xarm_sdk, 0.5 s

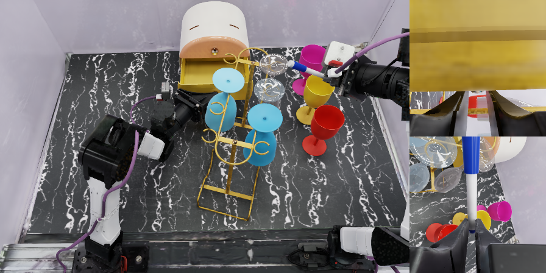R 290 -226 399, 60 65 -46, 77 -31 56, 9. L 446 16 135, 78 -62 -1, 1 0 100, 22. Camera -173 23 951, 51 2 -86, -1 -100 -3
right.set_servo_cartesian([289.7, -225.5, 399.3, 129.3, -43.2, 108.0])
right.set_gripper_position(84)
left.set_servo_cartesian([446.3, 15.9, 135.3, 90.5, 0.3, 51.3])
left.set_gripper_position(207)

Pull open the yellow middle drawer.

right.set_servo_cartesian([289.7, -225.5, 399.4, 129.2, -43.2, 108.1])
right.set_gripper_position(0)
left.set_servo_cartesian([439.5, 18.1, 135.5, 91.5, 0.5, 51.8])
left.set_gripper_position(0)
